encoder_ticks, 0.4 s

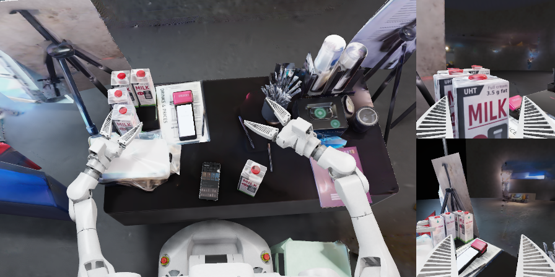R joints -60 -50 10 -115 48 -20 33, 587 -161 291, 69 72 -13, 72 -69 0, 108. L joints 52 27 -13 -74 -26 -11 -45, 648 341 154, 90 -45 0, -45 -89 -2, 118. Camera 27 20 1324, 41 0 -91, -3 -100 -1
1367,1476,2157,735,2598,1824,2427,108,2643,2356,1900,1202,1750,1920,1533,118

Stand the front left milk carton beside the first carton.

1367,1476,2157,735,2598,1824,2427,110,2643,2355,1899,1201,1751,1921,1536,42
